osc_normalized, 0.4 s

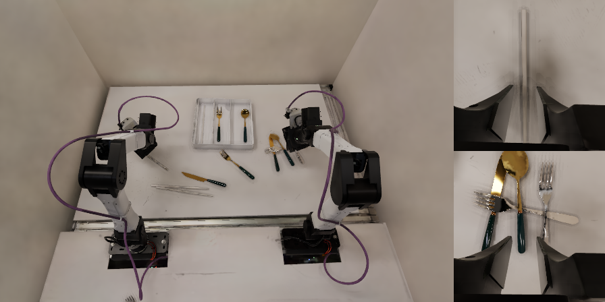R 362 -287 77, 51 16 -84, 34 -94 3, 35. L 381 341 31, 40 47 -79, 79 -62 3, 30. Camera -186 10 954, 52 -2 -86, -3 -100 1

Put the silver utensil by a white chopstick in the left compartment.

[0.002, 0.001, 0.005, -0.003, -0.005, 0.003, 0.11, -0.001, 0.007, 0.006, 0.001, -0.004, 0.002, 0.25]
